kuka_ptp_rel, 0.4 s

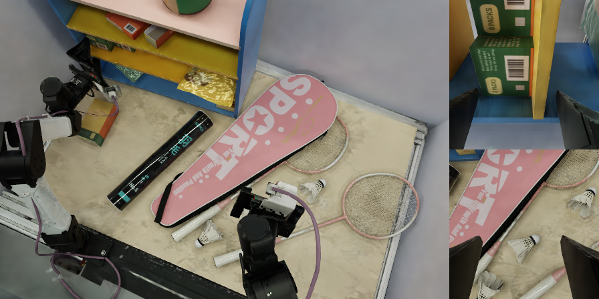R joints 41 62 60 -31 29 23, 285 -149 249, 86 11 -50, 8 -99 -8, 86. L joints 25 119 56 63 34 90, 522 485 162, 99 -14 0, 0 0 -100, 86. Camera 135 -106 1047, 27 11 -95, 39 -92 0

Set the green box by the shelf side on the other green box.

L: PTP_REL {A1 0.10, A2 0.24, A3 -0.08, A4 0.73, A5 0.01, A6 -0.44}
L: GRIP(85.9)
